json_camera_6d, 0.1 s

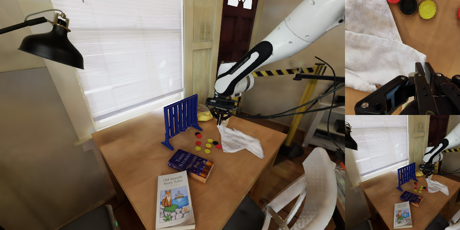R 280 47 843, 3 88 48, -84 -24 49, 9. Camera 537, -5 -88 -46
{"arm": {"position": [0.280, 0.047, 0.843], "rotation": [-0.541, 0.418, -0.730, -0.841, -0.240, 0.485], "gripper": 0.009}}

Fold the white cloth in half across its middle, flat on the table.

{"arm": {"position": [0.324, 0.019, 0.784], "rotation": [-0.428, 0.440, -0.789, -0.902, -0.158, 0.401], "gripper": 0.000}}
